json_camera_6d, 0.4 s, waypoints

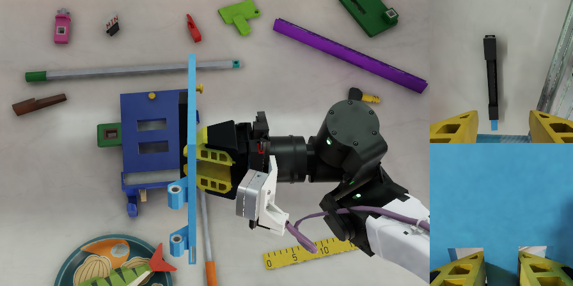R -26 21 645, -100 1 -4, 1 -81 -59, 21. L -427 151 718, -1 45 89, 15 88 -44, 40. Camera 859, 4 -41 -91
{"right": {"position": [-0.026, 0.021, 0.645], "rotation": [0.037, 0.585, -0.810, 0.015, -0.811, -0.585], "gripper": 0.021}, "left": {"position": [-0.427, 0.151, 0.718], "rotation": [0.988, -0.131, 0.082, 0.154, 0.883, -0.443], "gripper": 0.040}}

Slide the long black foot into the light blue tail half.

{"right": {"position": [-0.026, 0.021, 0.646], "rotation": [0.036, 0.589, -0.807, 0.024, -0.808, -0.589], "gripper": 0.000}, "left": {"position": [-0.434, 0.156, 0.752], "rotation": [0.987, -0.130, 0.098, 0.158, 0.906, -0.393], "gripper": 0.040}}
